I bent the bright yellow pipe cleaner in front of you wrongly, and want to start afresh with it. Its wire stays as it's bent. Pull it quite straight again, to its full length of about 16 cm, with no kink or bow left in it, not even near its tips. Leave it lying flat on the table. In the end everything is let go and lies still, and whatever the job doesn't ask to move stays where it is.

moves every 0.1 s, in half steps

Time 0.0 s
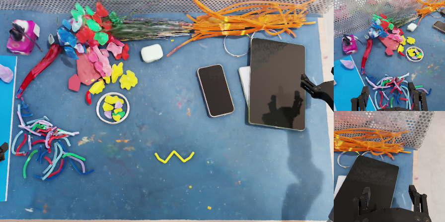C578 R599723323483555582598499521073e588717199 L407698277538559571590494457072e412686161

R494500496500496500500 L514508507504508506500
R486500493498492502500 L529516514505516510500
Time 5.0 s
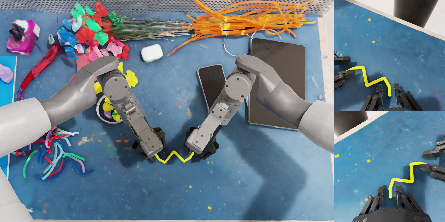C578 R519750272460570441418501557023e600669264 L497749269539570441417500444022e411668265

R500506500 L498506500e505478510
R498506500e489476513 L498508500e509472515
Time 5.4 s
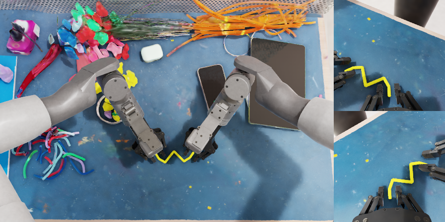C578 R518752272460570441418501557023e599666266 L496750269540570441417499444022e412665267

R504506500 L500508502
R500506500 L500508502e511482511
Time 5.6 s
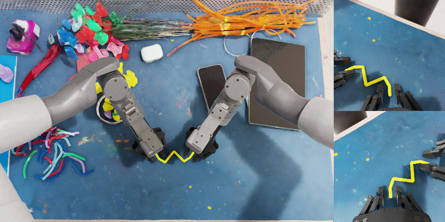C578 R519752272460570441418501557023e599665266 L497750269540570441417500444022e412665267

R498504500e487480511 L498508498e511476513
R498506498e485476513 L494506502
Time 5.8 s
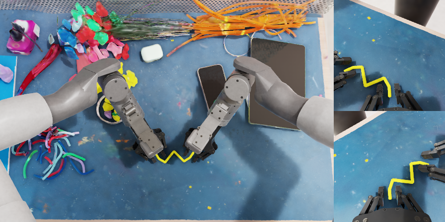C578 R518752272459570441418500557023e597664267 L496751269540570441417499444022e414662269

R504508502 L498506502
R502504500 L500506502
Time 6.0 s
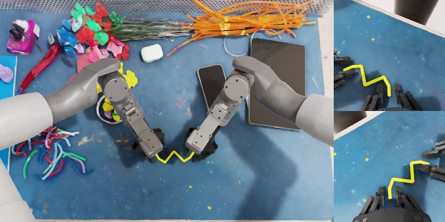C578 R518753272460570441418500557022e597663268 L496752269539570441417499444022e414662269

R500500500 L500500500
L500500500
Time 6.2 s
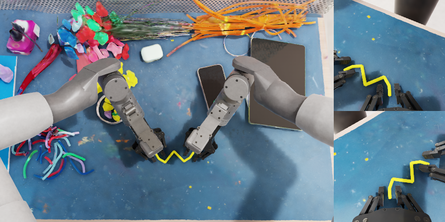C578 R518753272460570441418500557022e597662268 L496752269540570441417499444022e414662269

hold
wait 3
R500502498500500500491 L498502498500500500491
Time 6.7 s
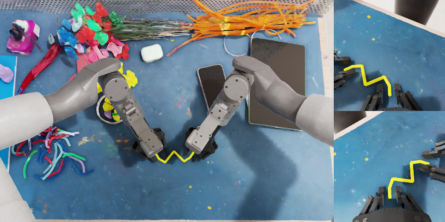C578 R518753272460570441418500557021e597662268 L496752270540570441417499444021e414662269

R500502496500500502491 L498504496500500500491
R500502496500498502489 L498504496500500500490
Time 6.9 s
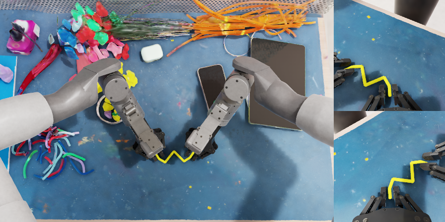C578 R518753272460570441418500557013e597662268 L497752269539570441417500444013e414662269

R498502496500500500494e490486507 L498504496500500500494e506484506
R498502498e487482509 L498504498e507480509
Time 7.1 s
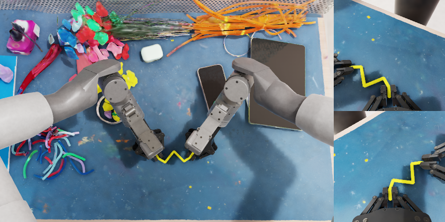C578 R518753271459570441418500557008e596662268 L497752269540570441417500444009e414661269

hold
R500502500500498500492 L500502500500500500492
